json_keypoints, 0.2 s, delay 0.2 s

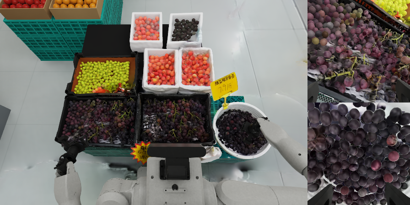R 384 -554 102, 0 -1 -100, 50 87 0, 59. L 288 534 245, 80 1 -60, 31 -86 40, 89. Camera 63 59 1325, 40 2 -91, 2 -100 -2
{"right": {"points": [383.2, -553.0, 222.0, 364.0, -588.0, 102.2, 403.2, -519.4, 101.9]}, "left": {"points": [192.0, 532.8, 317.0, 305.0, 487.1, 267.0, 271.5, 581.3, 223.8]}}

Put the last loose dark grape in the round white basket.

{"right": {"points": [383.5, -551.5, 226.5, 364.2, -585.8, 106.3, 403.3, -516.4, 106.6]}, "left": {"points": [191.9, 532.9, 317.3, 304.9, 487.3, 267.2, 271.3, 581.5, 224.1]}}
